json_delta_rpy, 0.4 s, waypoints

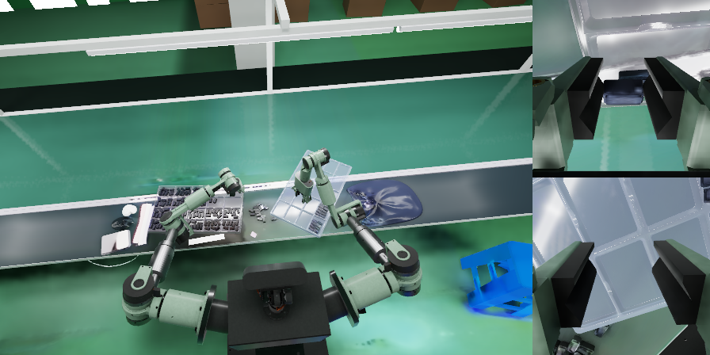R 514 -193 127, 8 -1 -100, -82 -56 -6, 37. L 636 142 53, 30 -7 -95, 20 98 -1, 25. Camera -186 23 1361, 56 -3 -83, -10 -100 -3

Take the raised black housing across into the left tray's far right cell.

{"right": {"position": {"x": -2.7, "y": 2.9, "z": -2.1}, "rotation": {"roll": -0.1, "pitch": 0.4, "yaw": 0.2}, "grip": 0.50}, "left": {"position": {"x": 5.9, "y": 42.1, "z": -9.3}, "rotation": {"roll": 1.0, "pitch": -0.1, "yaw": 5.5}, "grip": 0.28}}
